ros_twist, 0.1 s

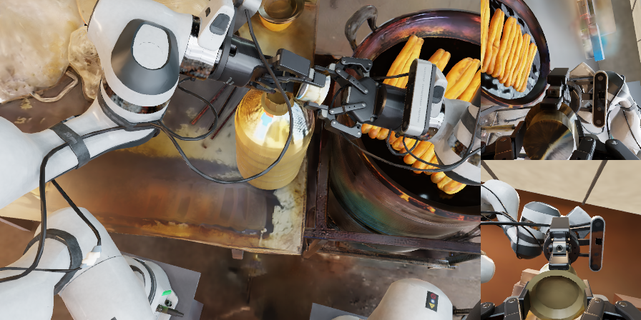R 384 -22 479, -12 96 26, 97 6 22, 60. L 385 -18 481, 15 -90 -40, -17 -42 89, 60. Camera -4 3 1106, 34 9 -94, 25 -97 0

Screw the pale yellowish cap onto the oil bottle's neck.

right_twist: {linear: {x: -0.004, y: -0.001, z: -0.013}, angular: {x: -0.05, y: 0.01, z: -0.02}}
right_gripper: {position: 0.020}
left_twist: {linear: {x: 0.000, y: 0.000, z: 0.000}, angular: {x: 0.04, y: -0.02, z: -0.01}}
left_gripper: {position: 0.020}
